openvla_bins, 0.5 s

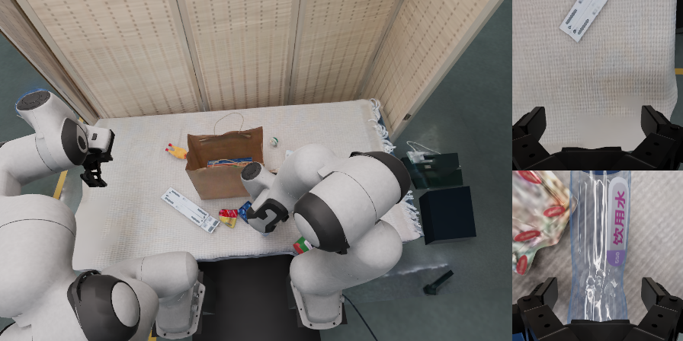R 79 172 1136, 29 52 80, 70 45 -55, 76. L -471 4 901, 2 47 88, 4 88 -47, 85. Camera 1132, -1 -47 -88

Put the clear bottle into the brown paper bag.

130 131 133 128 128 128 228 128 128 128 128 128 128 255
